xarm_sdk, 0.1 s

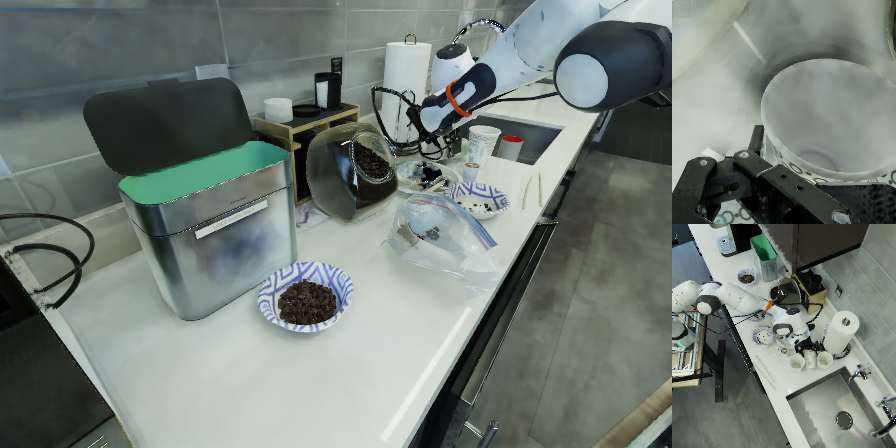R 825 -212 40, 30 -42 -86, 92 -11 38, 88. Camera 78 559 412, 74 -38 -55, -45 -89 0
arm.set_servo_cartesian([825.0, -212.3, 40.4, 156.1, 20.5, 74.1])
arm.set_gripper_position(841)

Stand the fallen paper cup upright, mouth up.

arm.set_servo_cartesian([822.3, -211.9, 39.5, 156.5, 21.0, 74.3])
arm.set_gripper_position(842)
